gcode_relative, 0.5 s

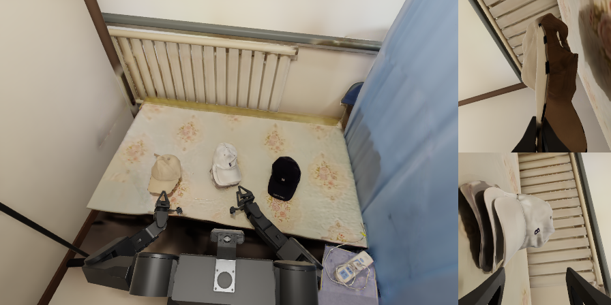R 490 -48 102, 85 52 1, 6 -12 99, 55. L 453 353 94, 99 9 12, 8 37 -92, 4. Camera -118 -3 1204, 62 2 -79, 5 -100 2

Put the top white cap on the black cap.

T1 G91 G1 X14.6 Y14.0 Z-32.4 A-8.2 B0.8 C-1.5 S56.4
T2 G91 G1 X0.0 Y0.4 Z0.1 A0.0 B0.0 C0.0 S0.0
